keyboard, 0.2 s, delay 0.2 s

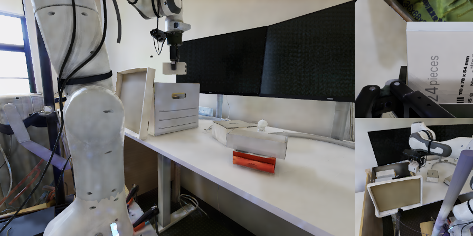R -12 -73 889, 1 100 4, 14 -4 99, 78. Camera 253, 0 19 98, 100 0 0

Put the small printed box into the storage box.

> a9 f4 w28 k1 e10 j1 x1
